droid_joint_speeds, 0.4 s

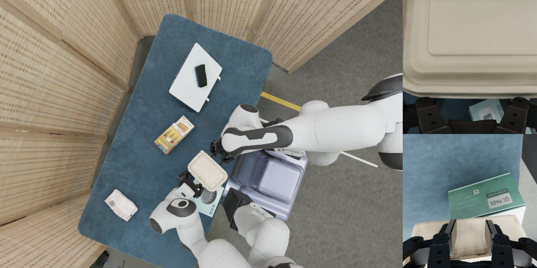R joints 32 -14 -3 -164 86 142 16, 297 17 164, 1 71 -70, -96 21 20, 32. L joints 3 -1 -4 -151 -43 125 96, 351 138 131, -23 -55 -80, -94 33 4, 60. Camera 401 -17 1098, 2 -5 -100, -91 -41 0

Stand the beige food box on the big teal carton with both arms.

[0.13, 0.16, 0.16, 0.20, 0.02, 0.03, 0.08, 0.62, 0.20, -0.15, 0.21, -0.14, 0.16, -0.07, 0.06, 0.29]
